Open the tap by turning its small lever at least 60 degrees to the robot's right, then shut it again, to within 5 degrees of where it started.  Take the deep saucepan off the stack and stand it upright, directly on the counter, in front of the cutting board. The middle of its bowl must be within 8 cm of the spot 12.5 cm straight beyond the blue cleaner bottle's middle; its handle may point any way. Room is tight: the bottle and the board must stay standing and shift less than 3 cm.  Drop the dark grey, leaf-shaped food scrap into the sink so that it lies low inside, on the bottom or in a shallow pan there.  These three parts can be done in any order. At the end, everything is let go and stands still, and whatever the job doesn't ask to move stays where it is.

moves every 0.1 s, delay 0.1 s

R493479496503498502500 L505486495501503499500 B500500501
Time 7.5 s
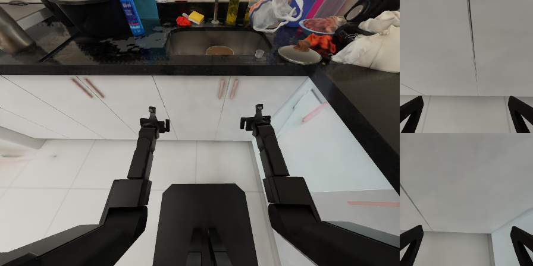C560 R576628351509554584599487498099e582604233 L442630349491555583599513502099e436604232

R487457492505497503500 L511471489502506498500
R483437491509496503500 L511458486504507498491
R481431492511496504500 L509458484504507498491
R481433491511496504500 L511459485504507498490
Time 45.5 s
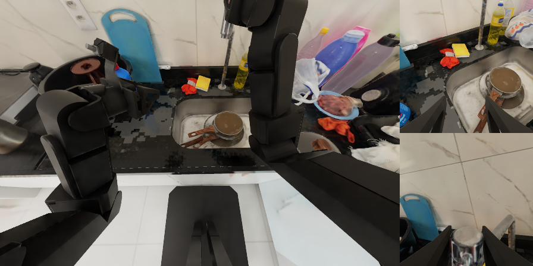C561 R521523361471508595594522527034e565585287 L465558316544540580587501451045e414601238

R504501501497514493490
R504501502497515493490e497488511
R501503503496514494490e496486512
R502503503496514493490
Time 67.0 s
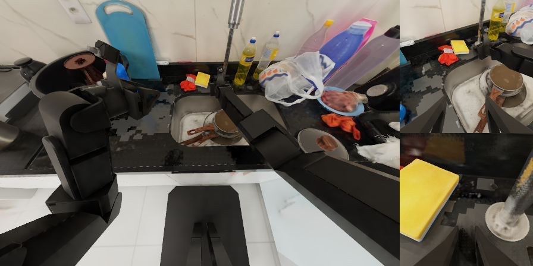C561 R520612397484543589599501517018e567585288 L464557317543540581588501452045e414600238

R499485491
R501481483498501500500
R505478480497503500500
R504475484499503500500
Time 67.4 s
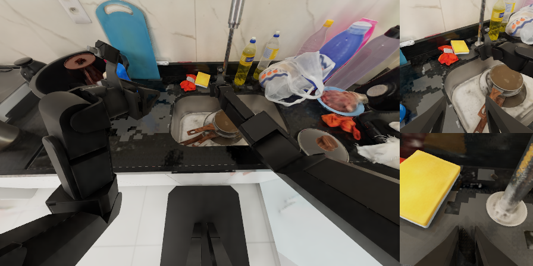C561 R520613391487551585599502514017e568586286 L464557317543540581588501452045e414600238

R501475494503501500500
R500474497504501501500
R502474495503502500500
R502474495503501500500
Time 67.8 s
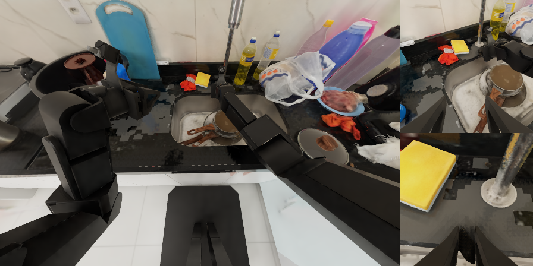C561 R522611386491556582599501511017e569588284 L464557317543540581588501452045e414600238

R501475496503501501500
R502475498504501501500
R502476497504501501500
R503477497503501500500
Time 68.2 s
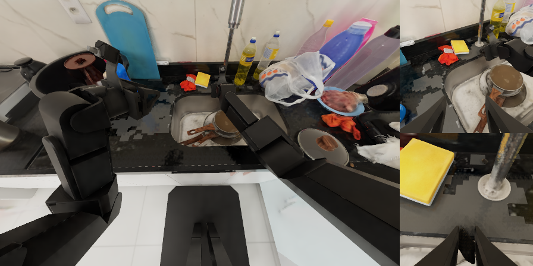C561 R522610383493559580600501509017e570588283 L464557317543540581588501452045e414600238

R502477498503501500500
R501478501505500501500
R500479503506500501500
R501481503505500501500
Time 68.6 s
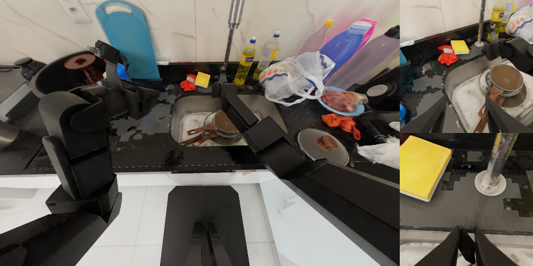C561 R523609382494561579600501507017e571589283 L464557317543540581588501452045e414600238

R500481503505500501500
R500481503505500501500
R500481503505500501500
R501485503504500501500
R502490503
